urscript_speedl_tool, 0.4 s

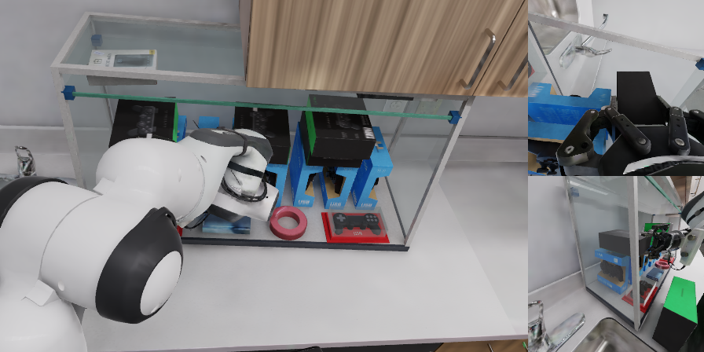R -225 673 714, -91 3 42, -6 -100 -7, 60. Camera 923, 7 71 70, 100 -10 0

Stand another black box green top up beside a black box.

speedl(in_tool([0.015, 0.010, -0.011, -0.01, 0.02, -0.04]), a=5)
rq_move(193)
